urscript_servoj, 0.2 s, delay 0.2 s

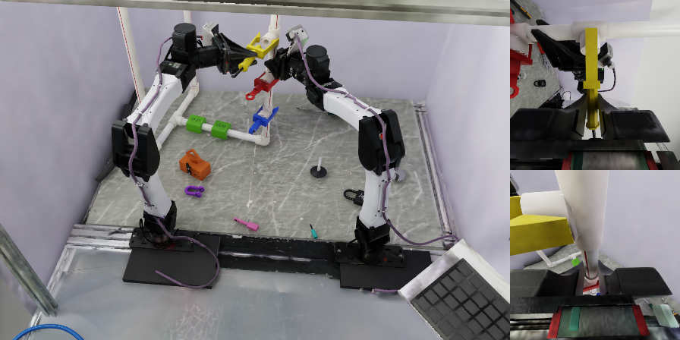R joints 31 99 85 17 -16 2, 449 18 361, 69 72 5, 73 -69 -3, 25. L joints -13 82 87 -10 50 -83, 330 66 451, 44 -90 -5, -4 -7 100, 20. Camera -740 -45 1165, 67 7 -74, 9 -100 -1
servoj([0.5395, 1.7332, 1.4804, 0.2934, -0.2727, 0.0368]) # right
rq_move(182) # right
servoj([-0.2313, 1.4334, 1.5155, -0.1704, 0.8738, -1.4448]) # left
rq_move(197) # left

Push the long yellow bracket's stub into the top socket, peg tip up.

rq_move(255) # right
servoj([-0.2243, 1.4251, 1.5020, -0.1754, 0.8728, -1.4551]) # left
rq_move(255) # left
